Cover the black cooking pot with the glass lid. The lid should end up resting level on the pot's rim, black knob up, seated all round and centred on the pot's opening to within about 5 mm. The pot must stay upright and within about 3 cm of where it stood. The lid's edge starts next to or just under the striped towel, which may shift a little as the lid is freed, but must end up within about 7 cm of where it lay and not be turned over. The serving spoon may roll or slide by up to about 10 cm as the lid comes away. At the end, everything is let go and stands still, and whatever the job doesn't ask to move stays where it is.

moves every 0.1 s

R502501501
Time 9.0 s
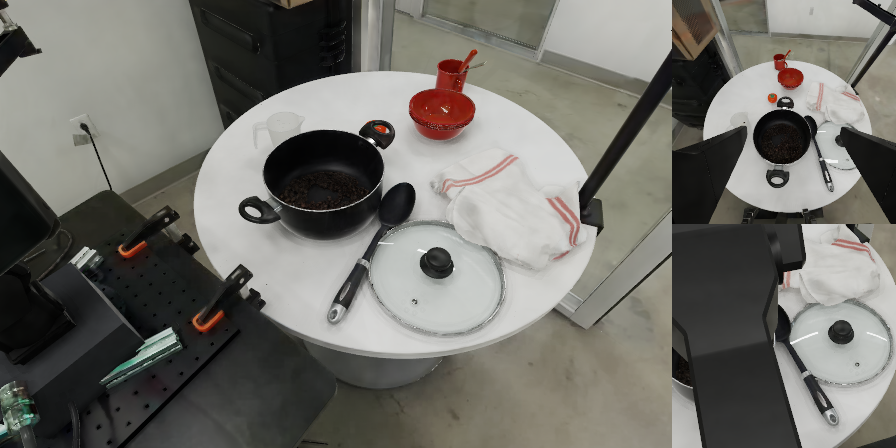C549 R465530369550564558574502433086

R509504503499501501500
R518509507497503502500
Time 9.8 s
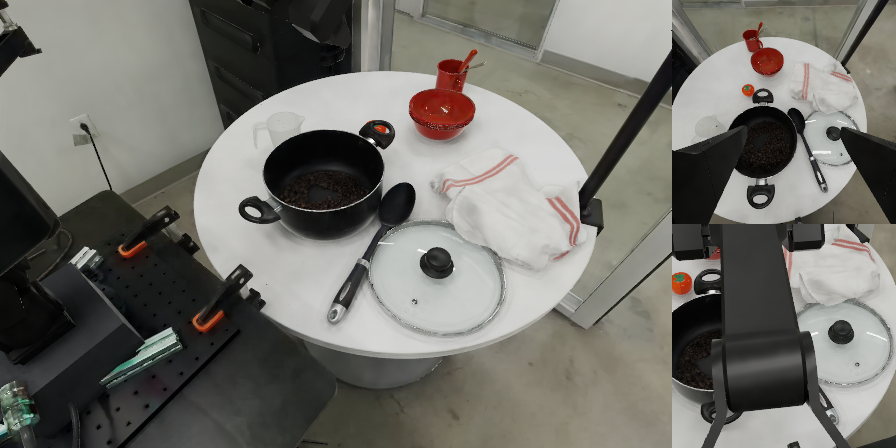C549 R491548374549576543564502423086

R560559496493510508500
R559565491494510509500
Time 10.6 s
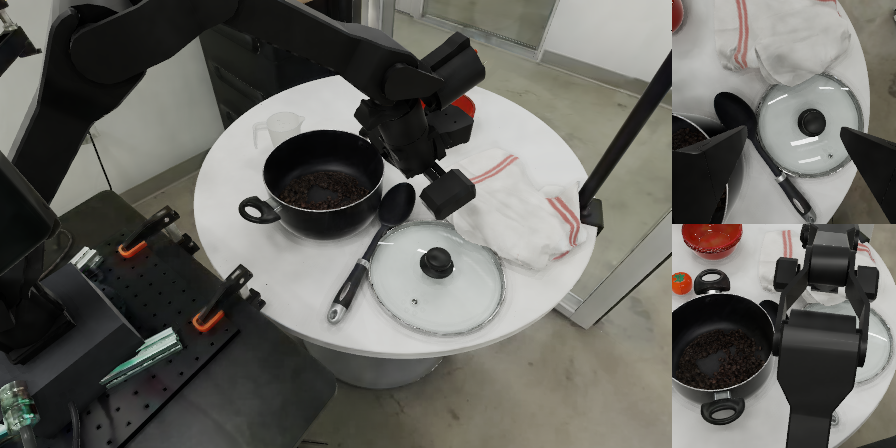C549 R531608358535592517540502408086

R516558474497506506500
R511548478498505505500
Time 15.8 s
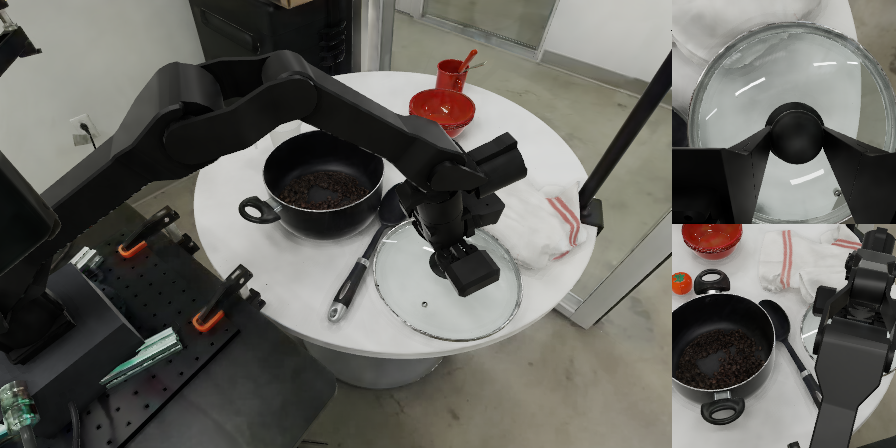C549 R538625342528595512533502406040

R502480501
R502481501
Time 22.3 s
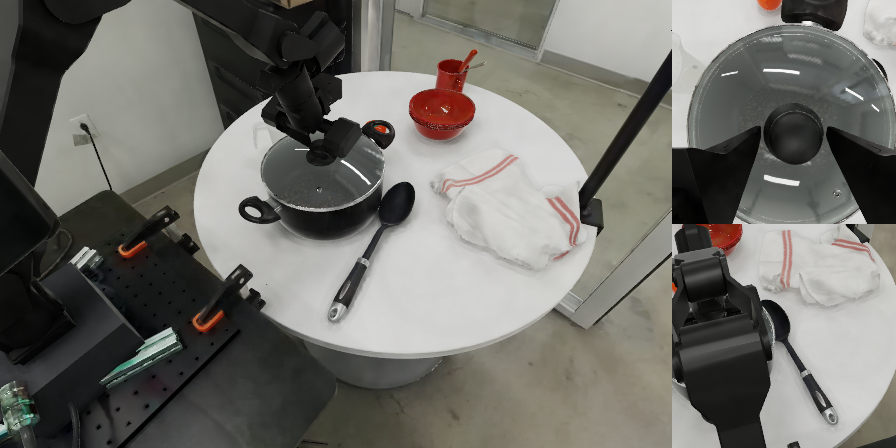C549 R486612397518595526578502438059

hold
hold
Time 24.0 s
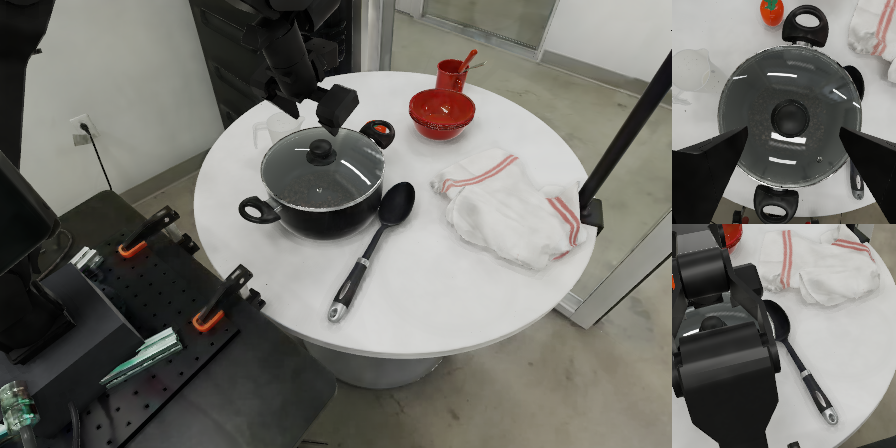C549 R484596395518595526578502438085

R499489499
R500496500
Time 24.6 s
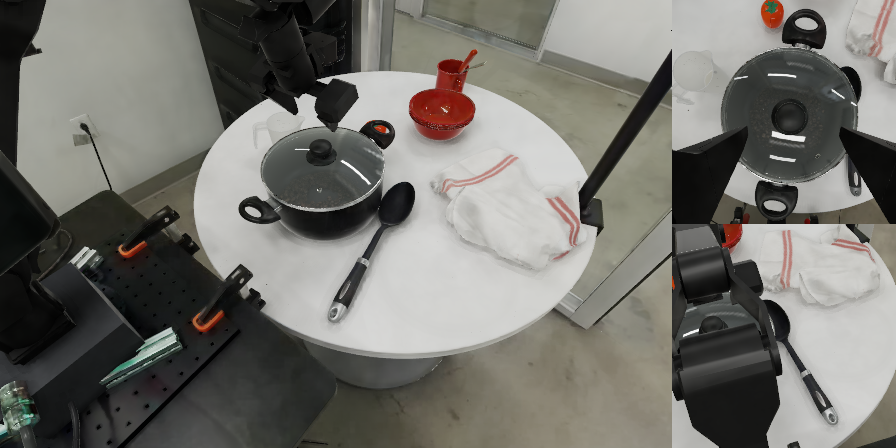C549 R484594395518595526578502438085

hold
hold
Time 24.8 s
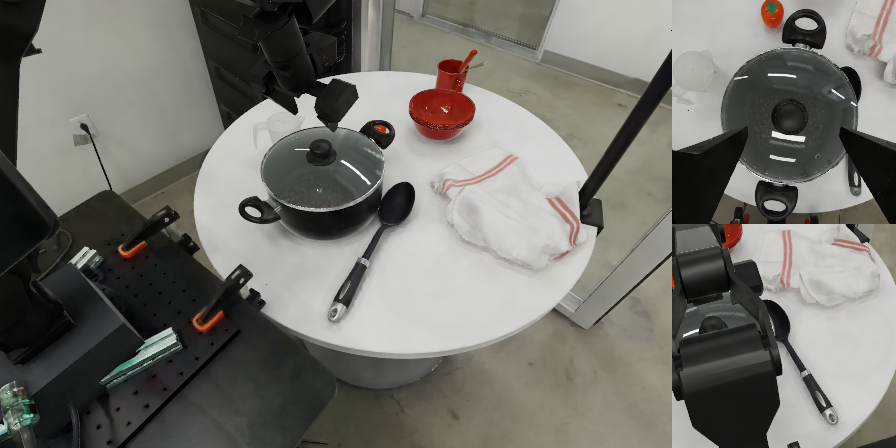C549 R484594395518595526578502438085

hold
hold
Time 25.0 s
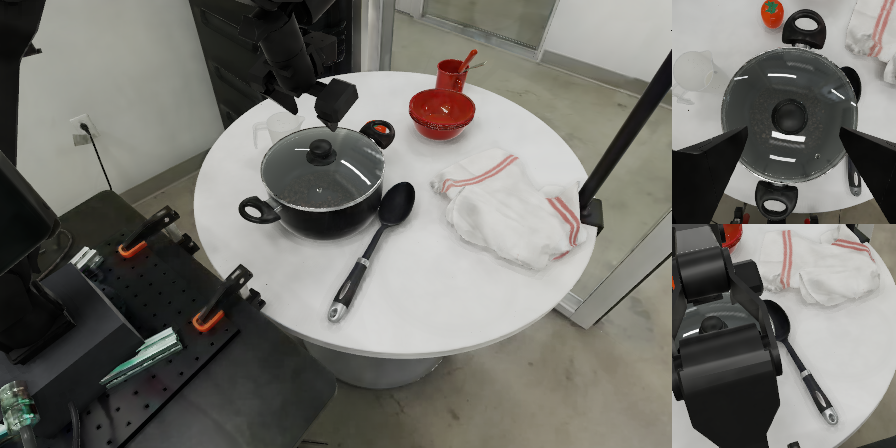C549 R484594395518595526578502438085

hold
hold
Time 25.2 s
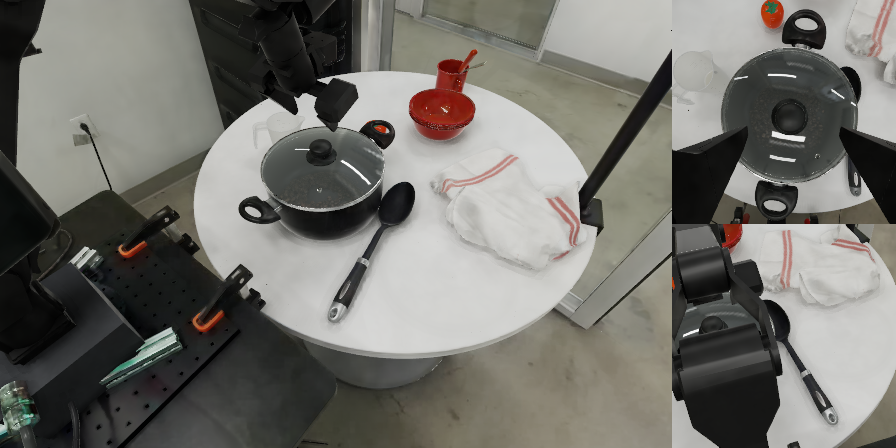C549 R484594395518595526578502438085

hold
hold
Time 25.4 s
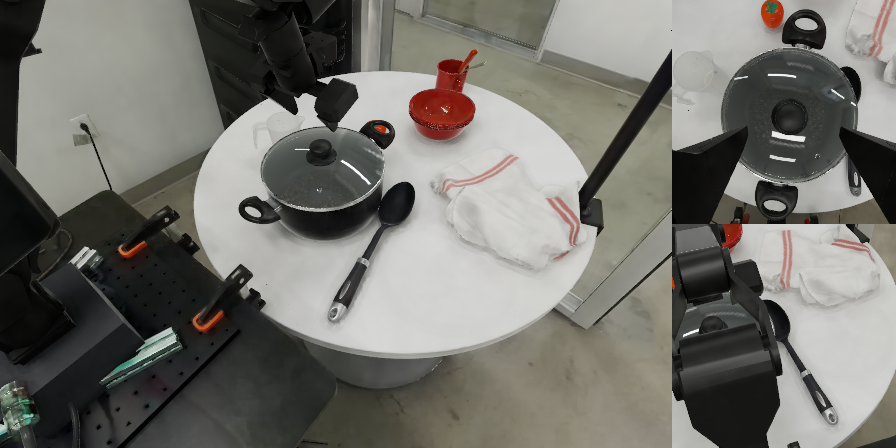C549 R484594395518595526578502438085

done
